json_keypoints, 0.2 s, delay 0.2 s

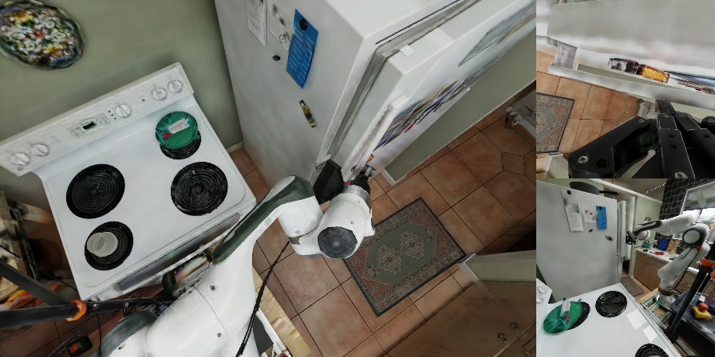R 109 -561 364, 26 -72 -64, 24 -59 77, 0. Camera 50 -181 1073, 28 -20 -94, -59 -81 0
{"arm": {"points": [77.0, -474.7, 441.0, 106.4, -555.6, 356.8, 111.2, -567.4, 372.2]}}

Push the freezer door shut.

{"arm": {"points": [108.3, -473.7, 443.0, 139.6, -553.0, 358.0, 144.3, -565.0, 373.2]}}
